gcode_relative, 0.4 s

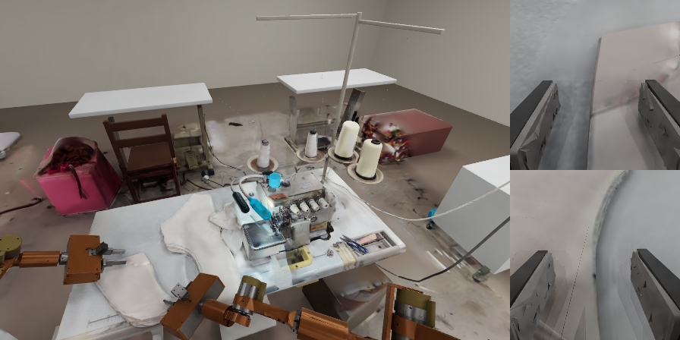R 480 243 24, 44 74 -50, 86 -51 1, 35. L 615 455 23, 40 -74 -53, -88 -48 0, 36. Base. Camera 113 0 743, 81 0 -58, 0 -100 0

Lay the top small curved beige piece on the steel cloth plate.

T1 G91 G1 X-0.4 Y1.3 Z-0.7 A0.4 B-0.1 C0.0 S33.5
T2 G91 G1 X2.6 Y-0.7 Z-0.5 A-0.3 B-0.3 C0.0 S34.3
